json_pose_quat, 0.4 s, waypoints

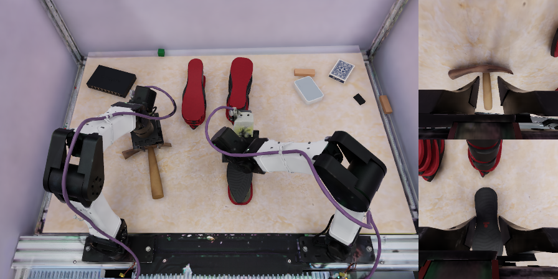R 299 -46 42, 71 -2 -70, -2 -100 1, 58. L 323 242 41, 29 5 -95, 21 -98 1, 46. Camera -165 15 956, 49 3 -87, 1 -100 -3
{"right": {"position": [0.299, -0.046, 0.042], "rotation": [0.008, 0.922, -0.009, 0.386], "gripper": 0.058}, "left": {"position": [0.323, 0.242, 0.041], "rotation": [0.009, -0.983, -0.106, -0.151], "gripper": 0.046}}

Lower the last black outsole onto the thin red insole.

{"right": {"position": [0.297, -0.049, 0.034], "rotation": [0.000, 0.922, -0.009, 0.387], "gripper": 0.030}, "left": {"position": [0.313, 0.246, 0.017], "rotation": [0.016, -0.985, -0.112, -0.133], "gripper": 0.045}}
